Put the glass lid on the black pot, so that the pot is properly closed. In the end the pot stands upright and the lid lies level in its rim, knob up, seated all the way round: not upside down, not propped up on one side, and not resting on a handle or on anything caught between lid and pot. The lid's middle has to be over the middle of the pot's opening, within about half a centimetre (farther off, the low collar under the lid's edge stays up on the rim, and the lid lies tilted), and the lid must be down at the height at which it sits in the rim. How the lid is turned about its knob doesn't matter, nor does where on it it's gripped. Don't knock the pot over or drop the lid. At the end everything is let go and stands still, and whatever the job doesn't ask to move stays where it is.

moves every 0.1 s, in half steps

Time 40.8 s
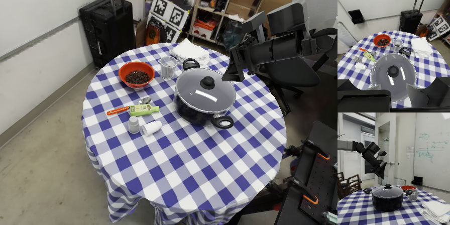C554 R560590360445568547565500576074

R497490502
R499490503
R498492501
R498494501
R498496501
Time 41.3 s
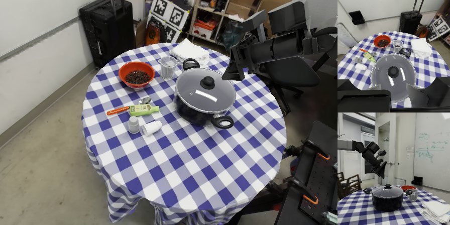C554 R560589360444568548565500576074

hold
hold
hold
hold
hold
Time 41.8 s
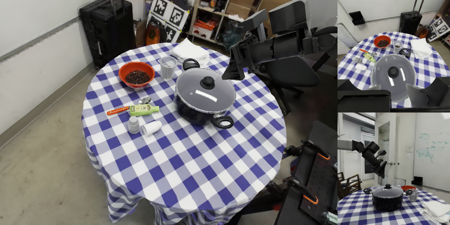C554 R560589360444567548565500576074

hold
hold
hold
hold
hold
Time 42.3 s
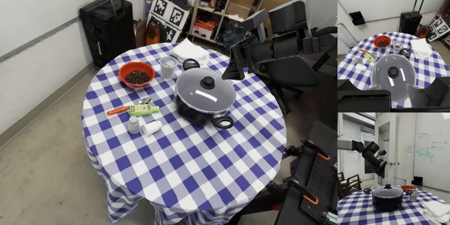C554 R560589360444567548565500576074

hold
hold
hold
